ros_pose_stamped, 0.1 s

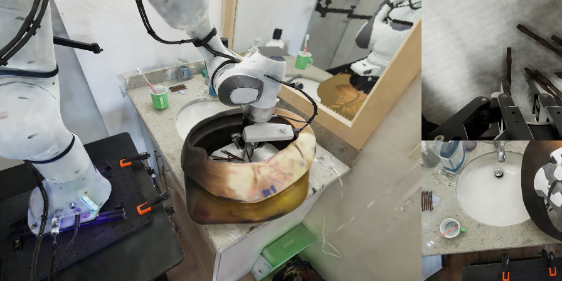R 515 -146 29, -2 0 -100, -92 40 2, 23. Camera 128 -498 565, 40 60 -69, 85 -52 3
pose: {position: {x: 0.5150, y: -0.1457, z: 0.0292}, orientation: {x: 0.548, y: -0.837, z: -0.006, w: 0.009}}
gripper: {position: 0.0232}

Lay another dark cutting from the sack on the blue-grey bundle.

pose: {position: {x: 0.5207, y: -0.1485, z: 0.0204}, orientation: {x: 0.552, y: -0.834, z: 0.002, w: 0.002}}
gripper: {position: 0.0225}
